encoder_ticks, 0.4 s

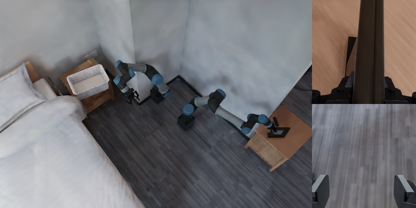R joints -185 -70 28 -32 -50 -101, 505 -1 774, -15 67 -73, 99 6 -15, 57. L joints -81 -59 54 -123 -68 323, -353 1033 594, -46 50 -74, 63 77 12, 15. Camera 1203 1055 2947, -33 -37 -87, -75 66 0
-57,1250,2371,1680,1483,899,57,1125,1377,2667,652,1272,5726,15

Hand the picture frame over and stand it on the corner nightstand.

-57,1250,2371,1680,1483,899,58,1125,1373,2680,642,1271,5726,0
